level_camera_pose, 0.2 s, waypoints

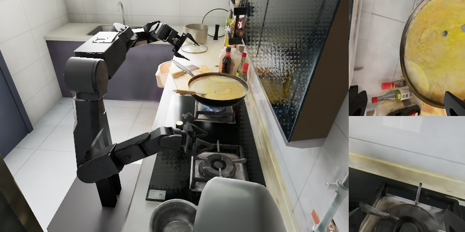R 126 591 701, 98 17 10, 13 -13 -98, 86. L 91 409 1165, 84 52 -17, -55 81 -21, 80. Camera 741, 0 56 83, 100 0 0
R532648425598517510513487402086 L523602541584552483445581479080

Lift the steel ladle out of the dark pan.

R529649433594508532534474410079 L521602546577561481438565457071
